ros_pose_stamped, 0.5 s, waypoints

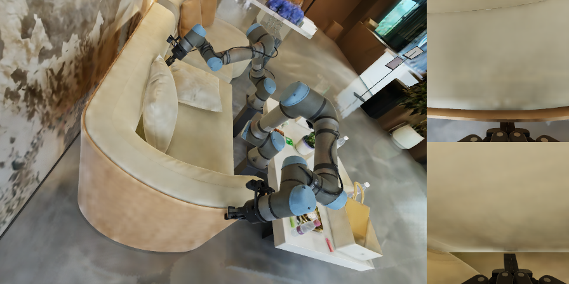R 768 122 590, 39 41 -82, 5 -90 -43, 0. L 315 885 648, 25 -14 -96, -96 -20 -22, 0. Camera 666 1246 1328, -25 -69 -68, -89 -10 44
right_pose: {position: {x: 0.7676, y: 0.1221, z: 0.5895}, orientation: {x: -0.955, y: 0.020, z: -0.200, w: 0.219}}
right_gripper: {position: 0.0000}
left_pose: {position: {x: 0.3146, y: 0.8849, z: 0.6482}, orientation: {x: -0.761, y: 0.632, z: -0.141, w: 0.024}}
left_gripper: {position: 0.0003}

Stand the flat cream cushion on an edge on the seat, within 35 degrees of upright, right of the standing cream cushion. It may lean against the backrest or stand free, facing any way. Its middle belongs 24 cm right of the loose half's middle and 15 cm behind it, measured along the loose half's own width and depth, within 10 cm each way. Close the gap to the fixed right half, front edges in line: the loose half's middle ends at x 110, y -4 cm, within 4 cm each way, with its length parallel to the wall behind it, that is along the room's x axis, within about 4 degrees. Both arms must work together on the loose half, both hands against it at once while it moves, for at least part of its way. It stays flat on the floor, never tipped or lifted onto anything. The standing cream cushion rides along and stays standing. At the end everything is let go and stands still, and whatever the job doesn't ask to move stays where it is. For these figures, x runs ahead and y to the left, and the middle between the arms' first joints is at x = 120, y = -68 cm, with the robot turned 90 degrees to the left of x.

right_pose: {position: {x: 0.7781, y: 0.1106, z: 0.5916}, orientation: {x: -0.954, y: 0.025, z: -0.207, w: 0.216}}
right_gripper: {position: 0.0002}
left_pose: {position: {x: 0.3242, y: 0.8757, z: 0.6503}, orientation: {x: -0.759, y: 0.634, z: -0.147, w: 0.022}}
left_gripper: {position: 0.0000}
